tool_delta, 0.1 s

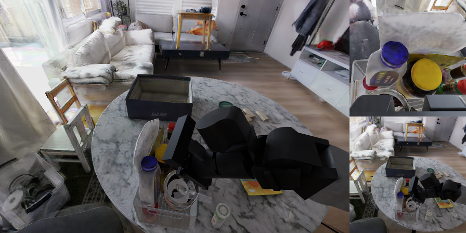R 46 371 228, -63 68 38, 30 -24 92, 9. Camera 516, 4 63 78, 100 -6 0

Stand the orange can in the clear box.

R477489529501495499491
